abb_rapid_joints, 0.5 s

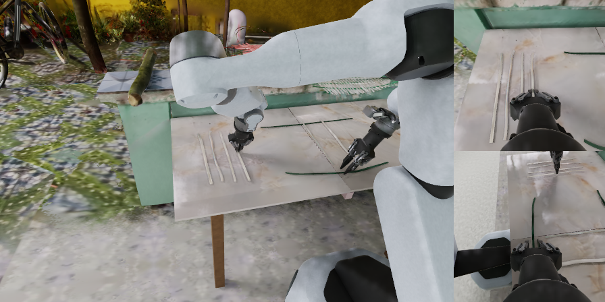R joints 22 63 -105 120 80 -24 19, 238 27 19, 6 42 -90, 99 -16 -1, 29. L joints 12 -14 57 -104 -102 24 -32, 436 371 17, 42 -1 -91, -2 -100 0, 7. Camera -363 597 655, 77 -18 -61, -23 -97 0
T_ROB_R: MoveAbsJ [22.2,62.6,-105.1,119.6,80.2,-24.3,18.7], vmax, fine, tool0;
T_ROB_R: g_MoveTo 28.9;
T_ROB_L: MoveAbsJ [12.3,-14.5,56.8,-103.9,-102.2,24.3,-32.3], vmax, fine, tool0;
T_ROB_L: g_MoveTo 7.2;

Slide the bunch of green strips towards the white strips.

T_ROB_R: MoveAbsJ [23.1,64.7,-107.5,118.6,81.1,-21.5,19.1], vmax, fine, tool0;
T_ROB_R: g_MoveTo 27.6;
T_ROB_L: g_MoveTo 0.0;
